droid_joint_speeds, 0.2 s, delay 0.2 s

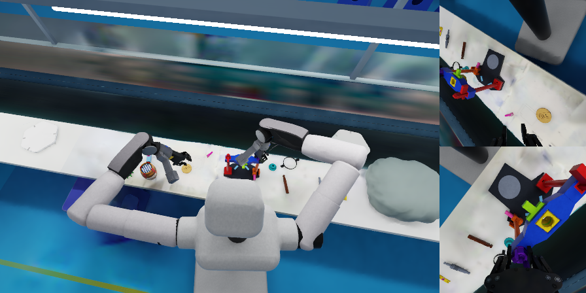R joints 117 33 -127 -100 30 19 65, 401 -125 209, 1 0 -100, 83 56 0, 28. L joints -119 79 126 -108 -3 -42 -55, 364 233 244, 12 -48 -87, -37 79 -49, 27. Camera -113 34 1297, 47 3 -88, 2 -100 -2

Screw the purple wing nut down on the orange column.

[0.00, 0.00, 0.00, 0.00, 0.01, 0.00, 0.00, 0.26, 0.00, 0.00, 0.00, 0.00, 0.00, 0.00, 0.00, 0.60]
